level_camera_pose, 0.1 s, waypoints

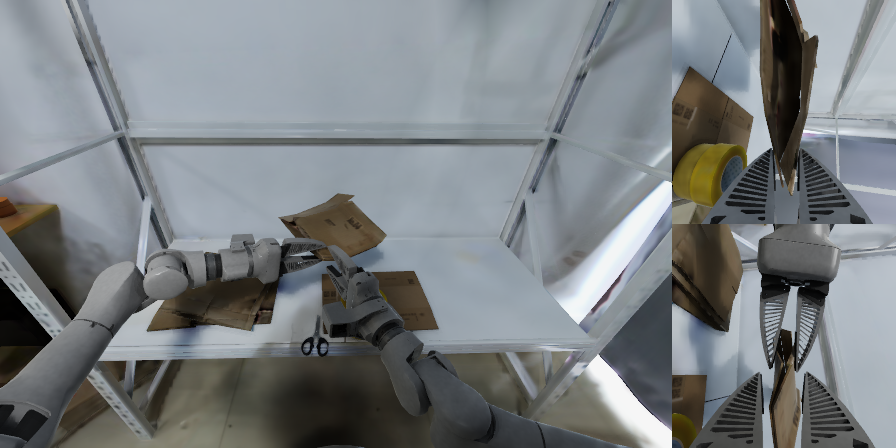R -4 439 525, -43 3 90, 6 -100 6, 54. L -39 436 552, 85 21 48, 18 -98 12, 31. Base. Camera 673, 1 54 84, 100 -1 0
R499610381457503590506400506054 L490609388585521548518402512031 B500500500

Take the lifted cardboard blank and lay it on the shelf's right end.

R498610382457503590506400506054 L490609388585522548518402512000
